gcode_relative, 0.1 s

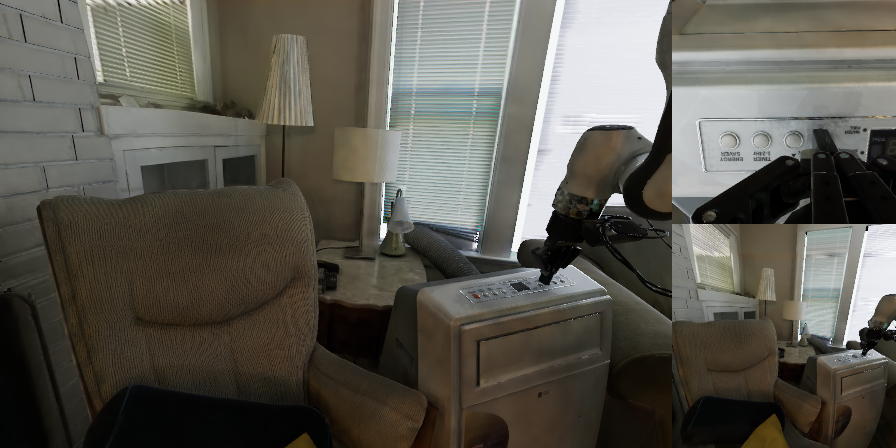R 421 -191 283, 14 -12 -98, 49 87 -4, 0. Camera 333 669 584, 63 -73 -27, -75 -66 5

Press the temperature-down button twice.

G91 G1 X0.4 Y-0.3 Z-2.1
